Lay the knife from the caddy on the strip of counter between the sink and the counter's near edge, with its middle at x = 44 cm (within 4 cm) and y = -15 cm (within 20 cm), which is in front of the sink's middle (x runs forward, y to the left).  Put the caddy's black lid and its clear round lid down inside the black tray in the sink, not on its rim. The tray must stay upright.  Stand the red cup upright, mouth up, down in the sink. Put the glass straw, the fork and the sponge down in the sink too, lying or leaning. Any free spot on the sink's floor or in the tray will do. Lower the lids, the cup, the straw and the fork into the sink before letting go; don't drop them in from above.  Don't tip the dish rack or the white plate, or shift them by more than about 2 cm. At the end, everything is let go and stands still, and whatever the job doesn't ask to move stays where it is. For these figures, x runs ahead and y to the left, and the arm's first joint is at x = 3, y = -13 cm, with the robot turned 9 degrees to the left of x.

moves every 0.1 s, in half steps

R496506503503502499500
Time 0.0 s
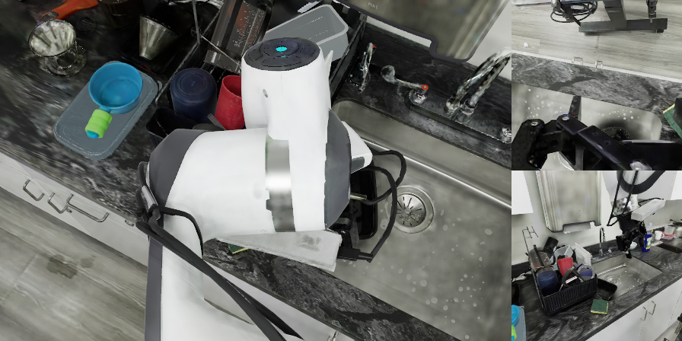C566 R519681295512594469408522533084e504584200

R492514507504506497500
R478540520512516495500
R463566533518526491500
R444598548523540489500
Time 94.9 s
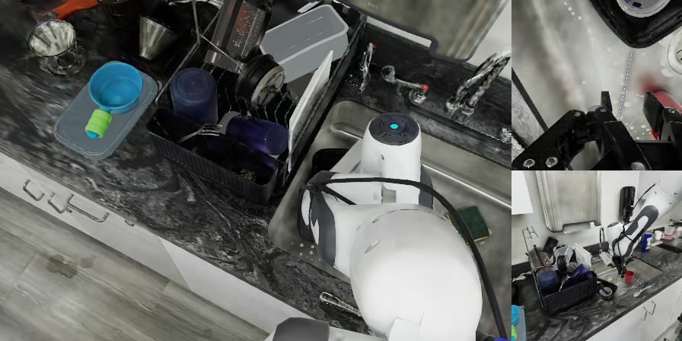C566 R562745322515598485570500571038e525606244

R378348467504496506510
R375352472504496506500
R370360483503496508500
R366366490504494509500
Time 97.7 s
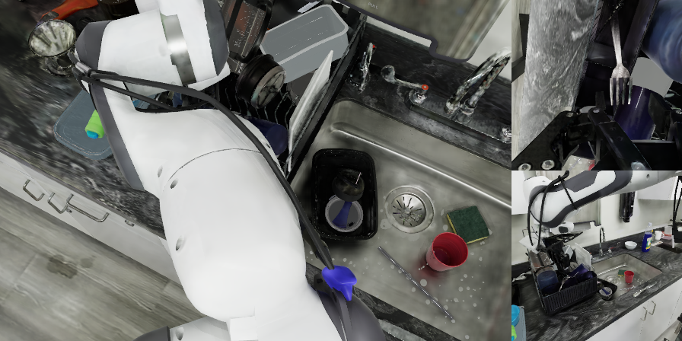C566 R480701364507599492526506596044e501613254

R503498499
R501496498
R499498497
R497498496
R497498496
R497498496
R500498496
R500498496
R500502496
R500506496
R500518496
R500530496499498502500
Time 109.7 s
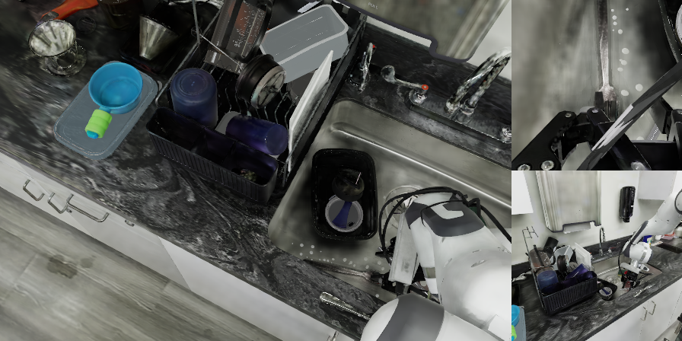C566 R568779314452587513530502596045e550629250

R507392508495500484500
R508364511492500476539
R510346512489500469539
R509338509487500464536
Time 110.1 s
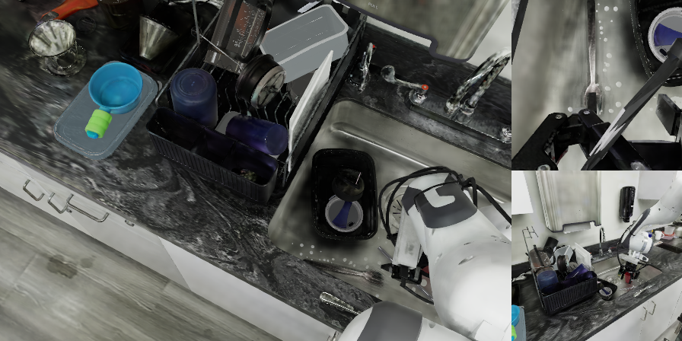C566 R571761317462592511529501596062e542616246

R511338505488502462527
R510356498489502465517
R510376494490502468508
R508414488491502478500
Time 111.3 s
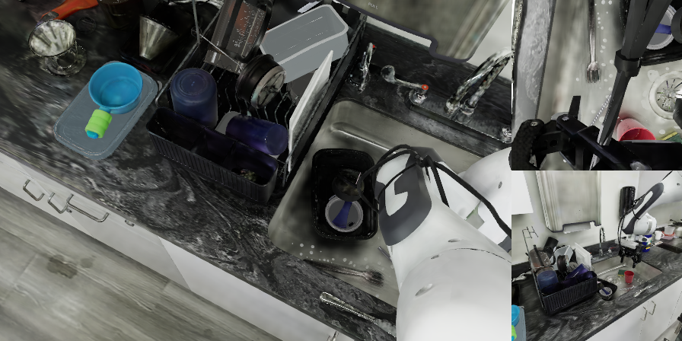C566 R572734317482598504530501595084e527600236

R505500507
R507500508
R507500508
R507500508
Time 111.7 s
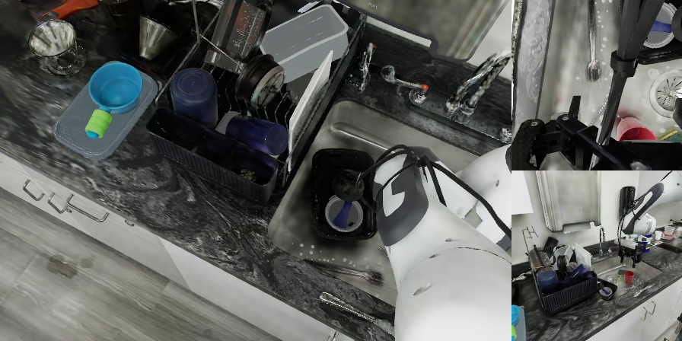C566 R572733317483599504530502595084e527600236

R505502507
R504502505
R503504504
R502504501
R502504501
R500504500
R500504500
hold
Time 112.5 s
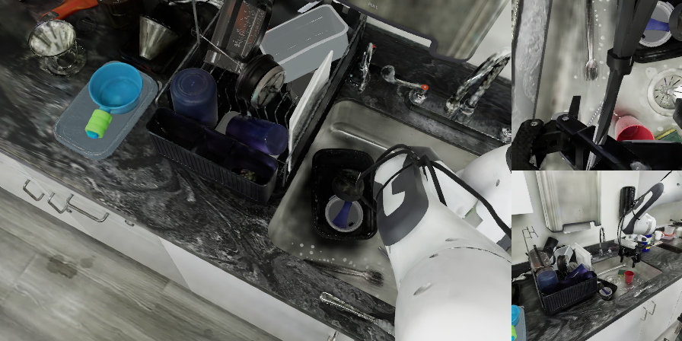C566 R573733318484599504530501595084e527600236

hold
hold
hold
hold
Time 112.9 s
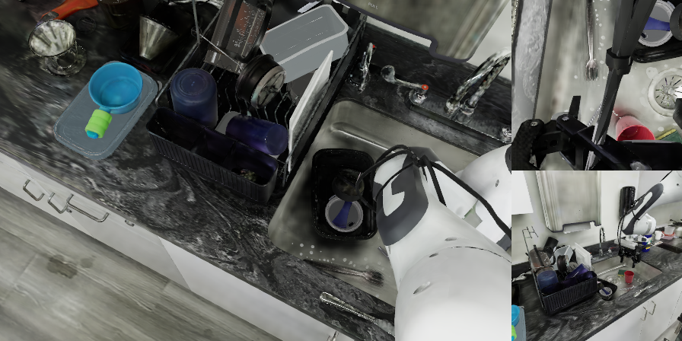C566 R573734318484599504530501595084e527600236

hold
hold
hold
hold
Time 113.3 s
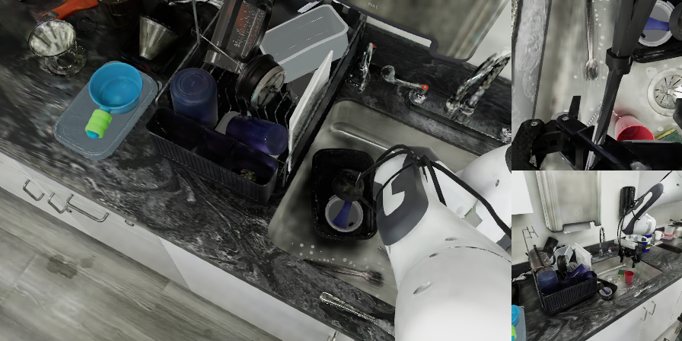C566 R573734318484599504530501595084e527600236

hold
hold
hold
hold
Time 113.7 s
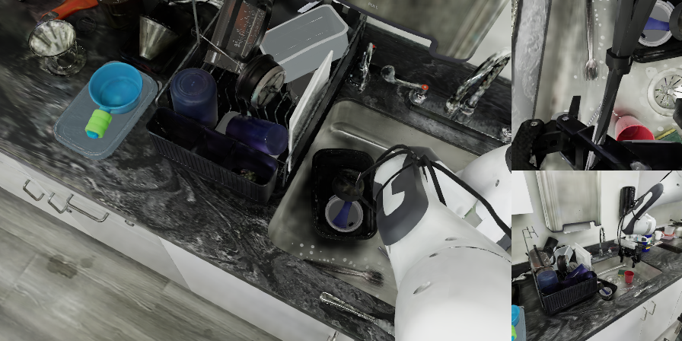C566 R573734318484599504530501595084e527600236

hold
hold
hold
hold
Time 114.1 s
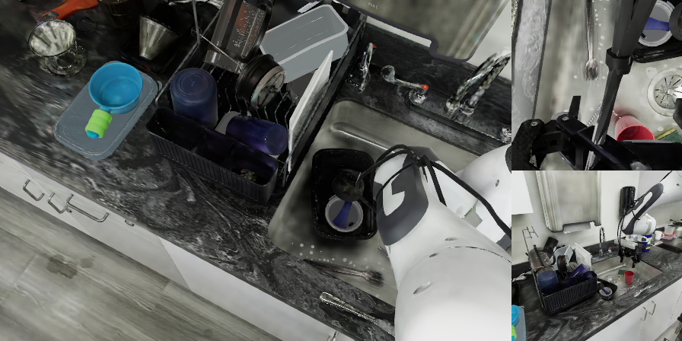C566 R573734318484599504530501595084e527600236

done
